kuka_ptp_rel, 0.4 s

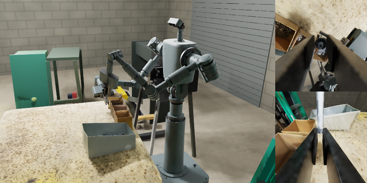R joints 134 -94 -80 -56 60 99 -84, 560 -37 164, -1 94 -35, 100 1 1, 8. L joints -148 -100 139 -78 -50 102 -95, 559 -1 248, 1 -35 -94, 51 -81 30, 21. Camera 938 1679 887, -32 -88 -34, -94 34 0

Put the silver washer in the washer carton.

R: PTP_REL {A1 0.00, A2 -0.02, A3 0.00, A4 0.00, A5 0.05, A6 0.00, A7 0.05}
R: GRIP(0.0)
L: PTP_REL {A1 -3.61, A2 -0.26, A3 -0.12, A4 -1.74, A5 -3.71, A6 4.47, A7 -0.01}
L: GRIP(15.9)
